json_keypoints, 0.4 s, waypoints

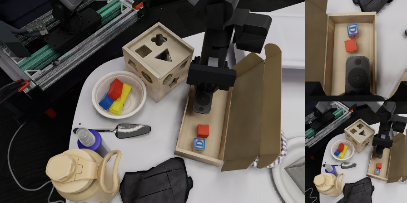R 471 95 77, 27 -35 -90, -88 -46 -9, 44. Camera 563 -229 582, -30 34 -89, 75 67 0
{"arm": {"points": [438.2, 137.2, 184.3, 498.8, 109.9, 79.5, 442.7, 80.9, 73.8]}}

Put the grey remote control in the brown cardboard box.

{"arm": {"points": [448.7, 139.8, 175.8, 494.8, 103.6, 70.6, 477.0, 94.9, 67.8]}}
